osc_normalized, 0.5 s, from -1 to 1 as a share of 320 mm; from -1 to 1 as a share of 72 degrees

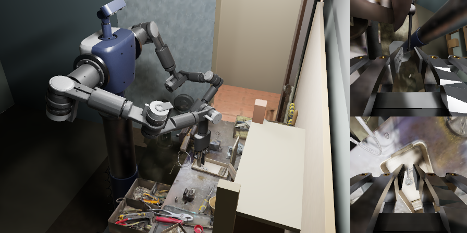R 487 -32 20, 0 1 -100, 50 87 1, 18. L 320 203 36, -45 -44 -78, -89 12 44, 25. Camera 782 -1242 1161, -28 78 -56, 94 34 0

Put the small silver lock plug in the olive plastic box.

[-0.001, -0.003, 0.080, 0.001, -0.001, -0.003, -0.23, 0.000, 0.000, 0.000, 0.000, 0.000, 0.000, 0.31]
